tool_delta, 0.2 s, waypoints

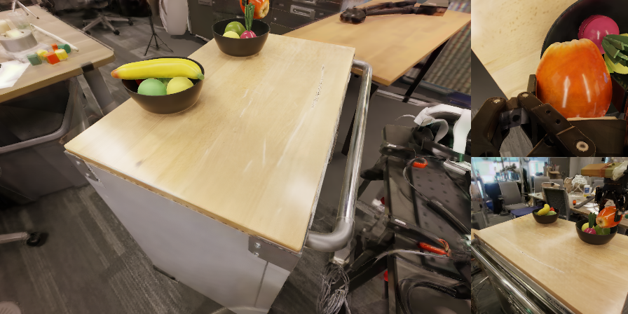R 56 178 766, 2 100 2, -79 2 -61, 71. Camera 300, 0 73 68, 100 0 0

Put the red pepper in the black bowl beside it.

R498505516497500501461
